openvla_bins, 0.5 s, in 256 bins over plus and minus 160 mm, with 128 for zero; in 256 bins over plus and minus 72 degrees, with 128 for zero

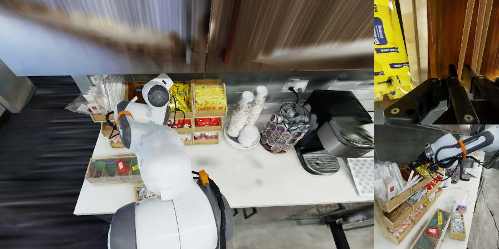R -187 -176 865, -28 -25 93, -96 2 -28, 16. Camera 943, 1 -61 -79

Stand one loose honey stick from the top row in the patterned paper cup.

127 128 130 128 128 128 41
